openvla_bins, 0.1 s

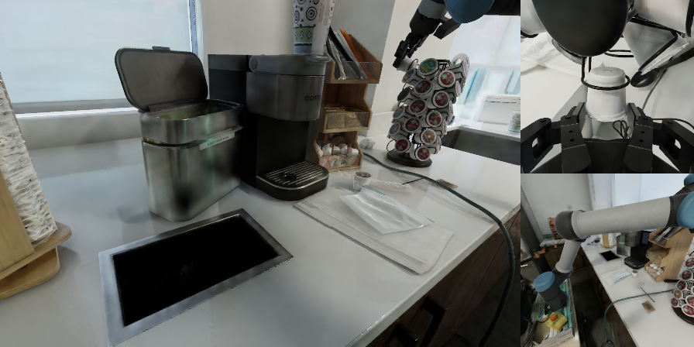R 477 -382 846, -2 47 88, -78 54 -31, 46. Camera 320, 4 -91 -41

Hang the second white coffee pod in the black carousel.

129 129 127 128 128 128 19
